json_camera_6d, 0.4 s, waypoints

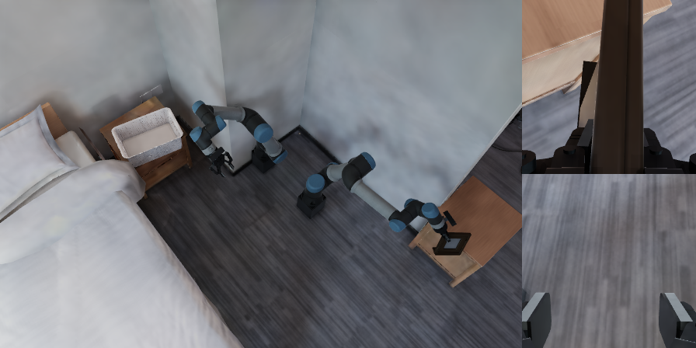R -186 -16 2508, 55 71 44, -70 68 -22, 57. L 1030 355 2485, 55 60 58, 15 61 -78, 15. Camera 2947, 0 -49 -87
{"right": {"position": [-0.186, -0.016, 2.508], "rotation": [0.454, 0.188, -0.871, -0.699, 0.681, -0.217], "gripper": 0.057}, "left": {"position": [1.030, 0.355, 2.485], "rotation": [0.819, -0.519, -0.246, 0.151, 0.608, -0.780], "gripper": 0.015}}

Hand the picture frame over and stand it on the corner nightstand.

{"right": {"position": [-0.186, -0.016, 2.508], "rotation": [0.454, 0.187, -0.871, -0.699, 0.681, -0.218], "gripper": 0.058}, "left": {"position": [1.117, 0.270, 2.534], "rotation": [0.762, -0.453, -0.463, 0.054, 0.757, -0.651], "gripper": 0.000}}
